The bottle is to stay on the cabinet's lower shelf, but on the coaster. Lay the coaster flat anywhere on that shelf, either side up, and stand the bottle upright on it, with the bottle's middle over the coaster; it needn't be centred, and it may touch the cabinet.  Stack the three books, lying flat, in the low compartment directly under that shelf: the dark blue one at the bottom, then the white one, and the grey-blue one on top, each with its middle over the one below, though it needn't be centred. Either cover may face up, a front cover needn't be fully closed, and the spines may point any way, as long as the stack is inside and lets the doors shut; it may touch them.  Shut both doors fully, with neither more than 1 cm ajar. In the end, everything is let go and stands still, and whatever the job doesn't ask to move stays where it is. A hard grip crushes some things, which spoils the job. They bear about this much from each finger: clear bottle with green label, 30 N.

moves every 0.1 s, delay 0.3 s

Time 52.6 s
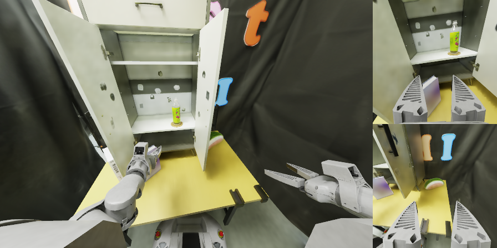C530 R605605328478549585597499525119e577583190 L448603358488533593599512509099e421588205 E500530

L484514473497498499500
L481515472496498500500
L482514474496499500500
L481513475497499499494
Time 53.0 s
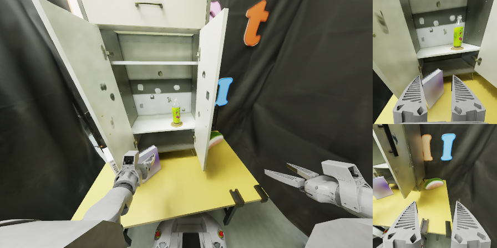C530 R605605328478549585597499525119e577583190 L441606350486536592599512510099e420580194 E500530

L477512475496498499494
L478513476496498500500
L475509480496499501500
L470509483495500500500
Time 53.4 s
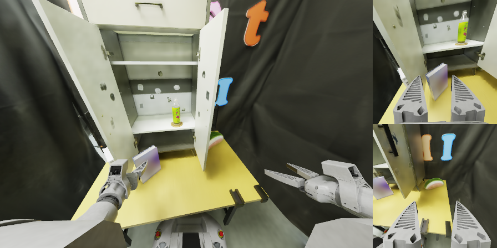C530 R605605328478549585597499525119e577583190 L431611339484540590598513512093e419566182 E500530

L473508485495500500500
L472507488496500500495
L468506490495500500495
L469506491495500500500
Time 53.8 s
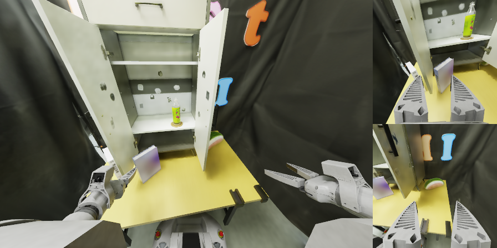C530 R605605328478549585597499525119e577583190 L421613334483544588598515512093e419558176 E500530

L470504494496501500500
L466503496496501499500
L469503497496500499500
L470502503497500499500e486501508
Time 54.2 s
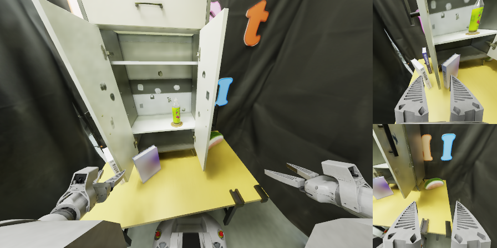C530 R605605328478549585597499525119e577583190 L409613330484548586598516509088e419553174 E500530

L470500507497501498500e482503511
L472500508497501498500
L484501506
L490500508500500498493
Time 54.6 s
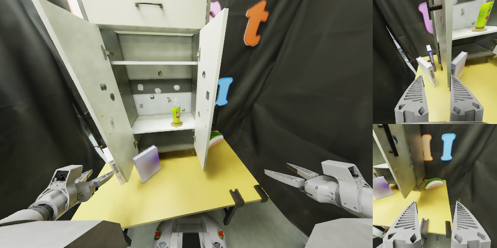C530 R605605328478549585597499525119e577583190 L396613330485552584598516508088e415552175 E500530

L490500510500500498493
L489500511
L491500509499500498500
L493500507
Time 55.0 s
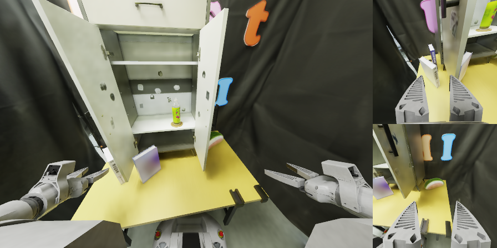C530 R605605328478549585597499525119e577583190 L388613334487554583599514507081e410554180 E500530

L494500506
L496500505
L496501504
L495501504499500499500
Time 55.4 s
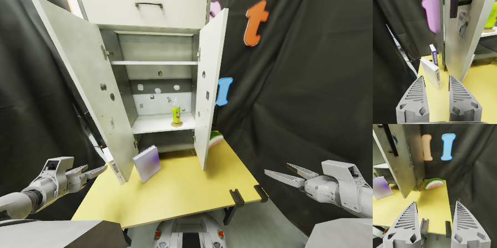C530 R605605328478549585597499525119e577583190 L385612337488555583599512506081e407556183 E500530

L495501504
L497501503
L498501502
hold
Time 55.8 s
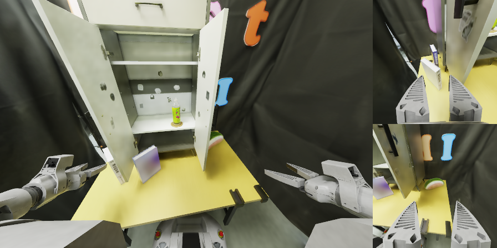C530 R605605328478549585597499525119e577583190 L384612339488555583599512506081e405557185 E500530

hold
hold
L500502499
hold
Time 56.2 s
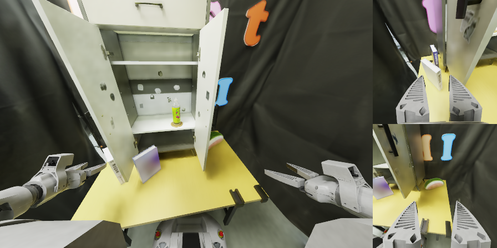C530 R605605328478549585597499525119e577583190 L383612339488555583599512506081e404557186 E500530

hold
L496496513499500497500
L492491527498501495500
L490488528499502497500
L489487529499502498500
L489488532498501497500
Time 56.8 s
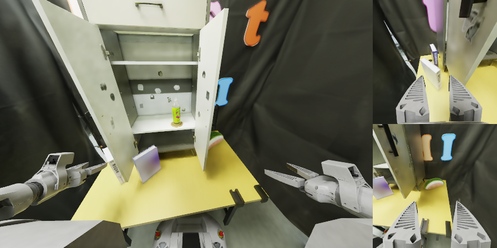C530 R605605328478549585597499525119e577583190 L383612342491557581600508506081e402559190 E500530

L489488528499501498500
L489489529499501498500
L490492532497500497500
L490491528
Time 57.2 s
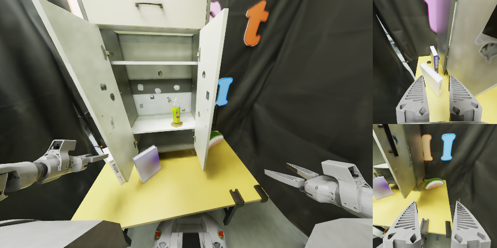C530 R605605328478549585597499525119e577583190 L378607355495560580600503504081e391561205 E500530

L490490530498500500500e481480532
L490494533497500499500e479474536
L488492530498499500500
L490492531499498499500
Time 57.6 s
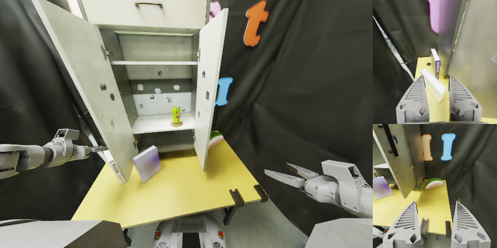C530 R605605328478549585597499525119e577583190 L375606364498563578600499503081e385559217 E500530

L490495535498498499500
L490494530499498499500e491474530
L490492531500498499500e492472529
L490500534498498499500
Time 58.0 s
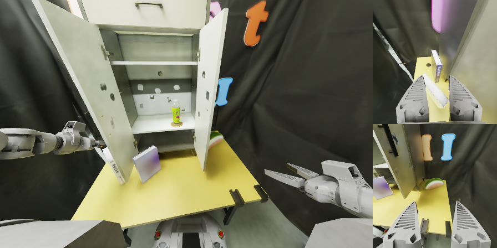C530 R605605328478549585597499525119e577583190 L373606376499566575600497505081e380551231 E500530

L490495531
L490489534502498500500
L495498537501498498500
L494493533e503503530
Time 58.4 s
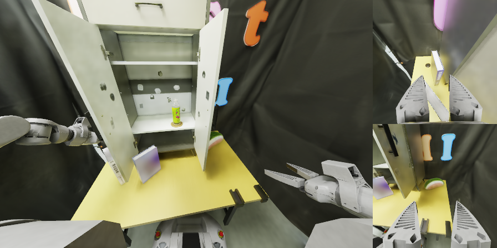C530 R605605328478549585597499525119e577583190 L370607389499569572600494507081e377542246 E500530

L495486536504498500500e504513528
L505500533502499498500
L504499531502500498500
L500492521
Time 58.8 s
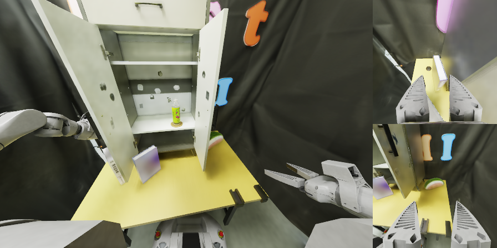C530 R605605328478549585597499525119e577583190 L369610399499570572599492509081e377539256 E500530

L501495516
L503503514e504510512
L505504514e505510512
L506504510500500499500
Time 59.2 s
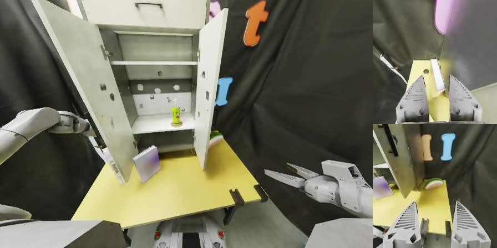C530 R607608331478549584597499526119e580586192 L373614409500569572599490510081e383545266 E500530

L503503508
L501502507
L502503506
L502503505
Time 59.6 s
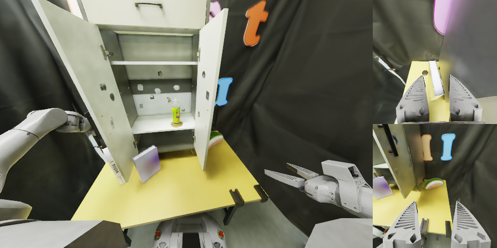C530 R607608331478549584597499526119e580586192 L375615413501569573599489510081e384547270 E500530

L501503505
L501503505
L500502504
L499501502
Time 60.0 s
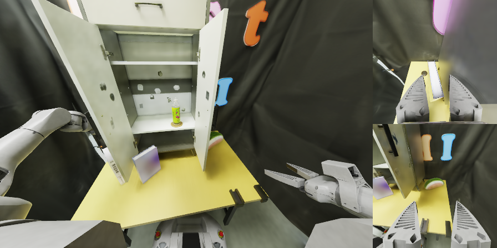C530 R607608331478549584597499526119e580586192 L376617415501569572599489510081e385548272 E500530

hold
hold
hold
hold
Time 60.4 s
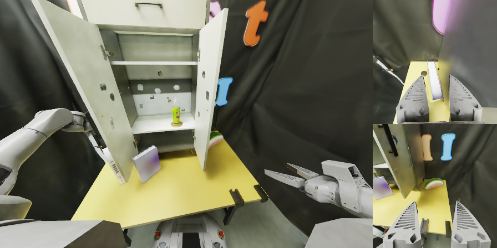C530 R607608331478549584597499526119e580586192 L376617416501569572599489510081e385548273 E500530

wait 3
L499508508
L498516516
L497514522
L497510523
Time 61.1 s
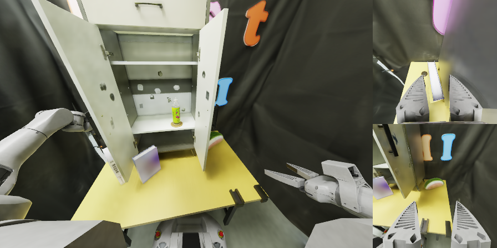C530 R607608331478549584597499526119e580586192 L376618417500569572599489510081e385549274 E500530

L497509521
L498507519
L499503513
L499502511
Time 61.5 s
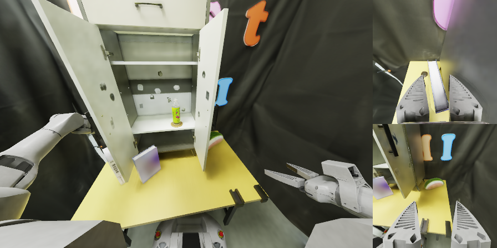C530 R605605328478549585597499525119e577583190 L372624423501569572599490509081e386547281 E500530

L498504509
L498504509
L499501507
L499500506
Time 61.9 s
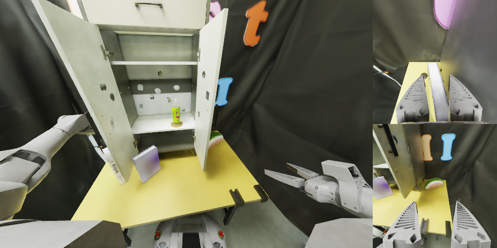C530 R605605328478549585597499525119e577583190 L372627427501569572599490509081e388547286 E500530

L499501505
L499501505
L499501506
L499502506
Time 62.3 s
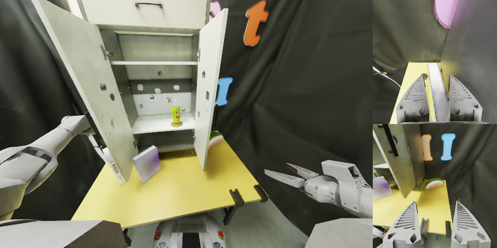C530 R605605328478549585597499525119e577583190 L371629429501569572599489509081e390547289 E500530

L500501505
L500499503501501500460
L500498502500501500460
L498498501500500500460
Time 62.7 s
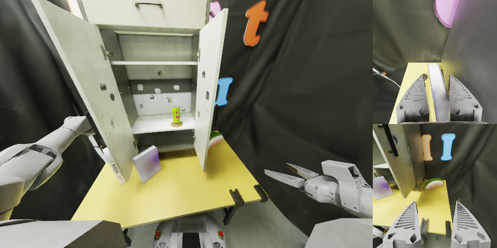C530 R605605328478549585597499525119e577583190 L371630431501569572599489509081e391546291 E500530

L498499500500499500460
L498499499500500500460
L499499500500500500460
hold
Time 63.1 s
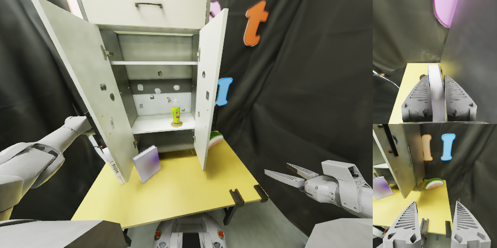C530 R605605328478549585597499525119e577583190 L372630432502569573599489508049e392546292 E500530

hold
hold
hold
L500496500
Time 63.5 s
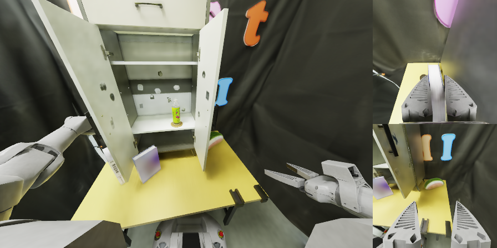C530 R605605328478549585597499525119e577583190 L371630431502569573599489508049e392546292 E500530

L500494500
L500491501
L501489502
L494491501502498499490
L486493500502497499490
L482498498501497500490
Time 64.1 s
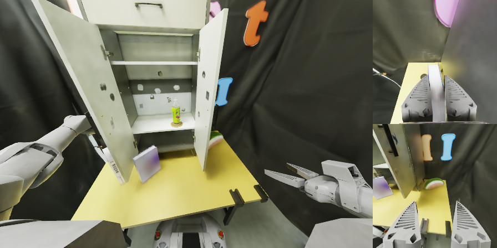C530 R605605328478549585597499525119e577583190 L371629431501570572599490508049e391546291 E500530

L481497498501497500490
L480495499501497500490
L480495499501497500490
L480495499501496500490
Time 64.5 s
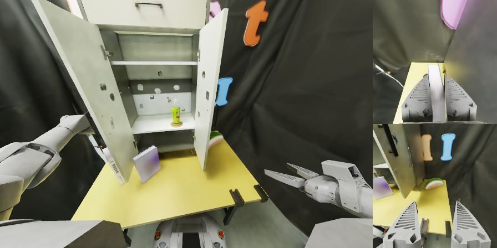C530 R605605328478549585597499525119e577583190 L365628429498569572599489513049e391545291 E500530

L480495499501496500490
L479495498501496500490
L480495498502497500490
L482496497502497500490
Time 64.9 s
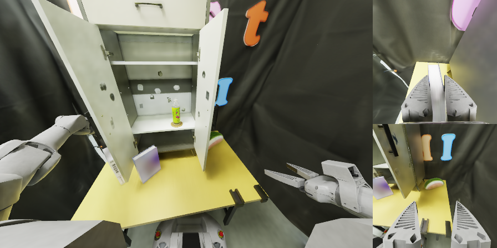C530 R605605328478549585597499525119e577583190 L358628428495569572598489517049e391543292 E500530

L480496496501496500490
L481497495501496500490
L482496495501497500490
L483495494501497500490
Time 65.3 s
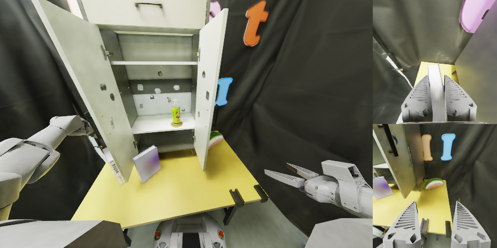C530 R605605328478549585597499525119e577583190 L350628426491569572597489522049e390542292 E500530

L484496493
L486497492501498500490
L487498491e495504490
L489498491501498500490
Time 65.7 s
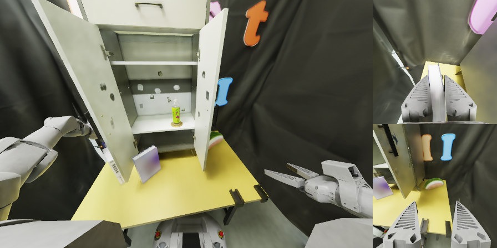C530 R605605328478549585597499525119e577583190 L342628423488569571596489527049e389542290 E500530

L492502490
L493502489500499500490
L492498489
L494499489
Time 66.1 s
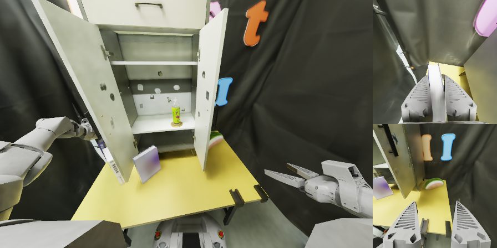C530 R605605328478549585597499525119e577583190 L337628419486569571595490529049e388543287 E500530

L494501488500499500490
L496500493
L499500493
L499499493
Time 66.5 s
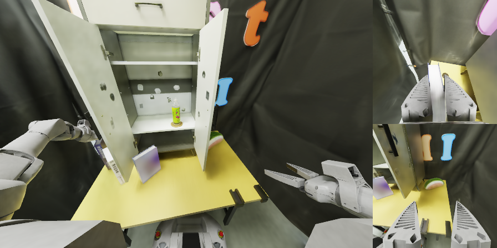C530 R605605328478549585597499525119e577583190 L334627415485568571595490530049e386544283 E500530

L498499493
L499499496
L500498497
L500498496
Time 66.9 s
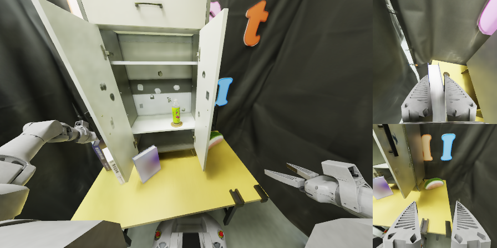C530 R605605328478549585597499525119e577583190 L333627412484569571595490531049e385544280 E500530

L500499495
L500499495500499499490
L500498497
L501498499
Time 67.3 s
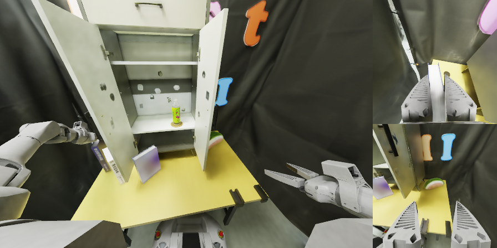C530 R605605328478549585597499525119e577583190 L333628410484569571594490531049e384545278 E500530

L501497501
L501498501
L501498501
L501498501
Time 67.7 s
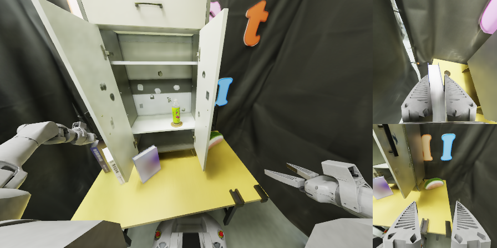C530 R605605328478549585597499525119e577583190 L332628409484569570594489532048e383545277 E500530

L501497502
L500498501
hold
L500498496
L500499491
L499503486
L499505484499499501490
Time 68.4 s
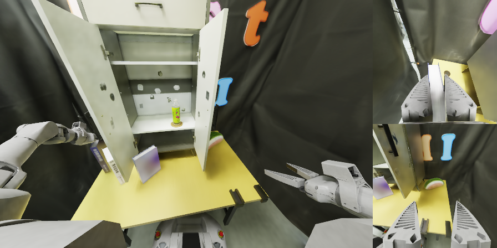C530 R605605328478549585597499525119e577583190 L333627409484569571594489532048e383545276 E500530

L500505482
L502507480498499501490
L503507476498498501490
L505507474
